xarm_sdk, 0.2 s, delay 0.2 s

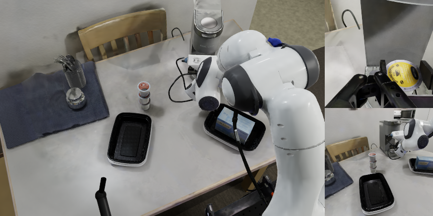R 722 -171 91, 79 -46 -41, -50 -86 0, 49. Camera -49 413 1159, 50 -25 -83, -45 -89 0
arm.set_servo_cartesian([721.7, -170.6, 90.7, -179.6, -65.6, -30.6])
arm.set_gripper_position(479)

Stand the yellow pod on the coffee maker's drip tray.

arm.set_servo_cartesian([724.1, -168.5, 89.0, -179.2, -66.2, -30.6])
arm.set_gripper_position(89)
